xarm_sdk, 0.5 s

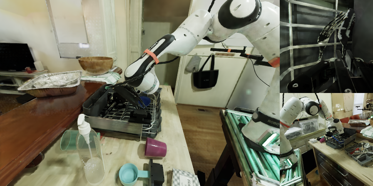R 761 183 83, 53 37 -76, 74 24 63, 12. Camera 385 610 458, 36 -82 -44, -91 -41 3
arm.set_servo_cartesian([760.9, 182.6, 82.6, 140.3, -8.5, 115.2])
arm.set_gripper_position(115)

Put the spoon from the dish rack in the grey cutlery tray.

arm.set_servo_cartesian([766.7, 187.4, 75.4, 140.2, -8.5, 113.4])
arm.set_gripper_position(119)
